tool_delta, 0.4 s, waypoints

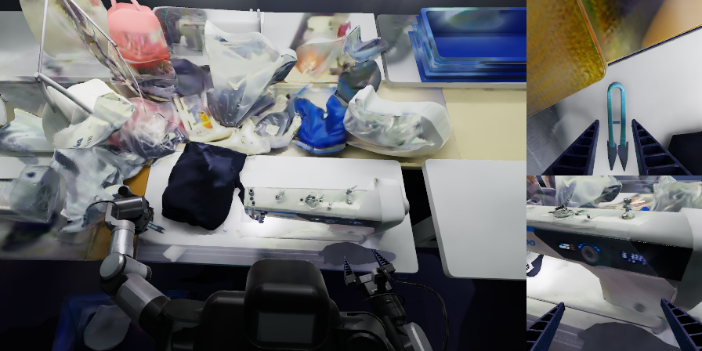R 324 1061 168, -24 29 93, 97 0 25, 103. L -526 1262 332, -13 99 5, 39 0 92, 37. Camera 1283, -1 91 41, 100 2 0

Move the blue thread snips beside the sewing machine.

L499502512501499500501
